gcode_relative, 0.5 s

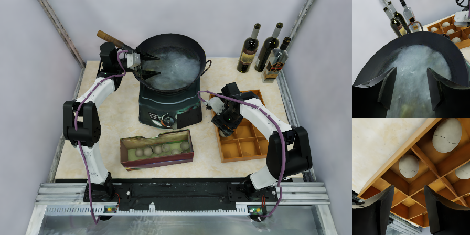R 265 -225 79, 14 17 -98, 79 -62 0, 53. L 476 84 270, 8 -100 0, -90 -7 -43, 57. Camera -154 -25 959, 48 3 -88, 0 -100 -4

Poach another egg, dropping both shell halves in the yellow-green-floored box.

T1 G91 G1 X0.0 Y0.3 Z-0.9 A0.0 B0.0 C0.0 S52.6
T2 G91 G1 X6.5 Y-3.1 Z-0.8 A-0.4 B-0.3 C-0.6 S57.4
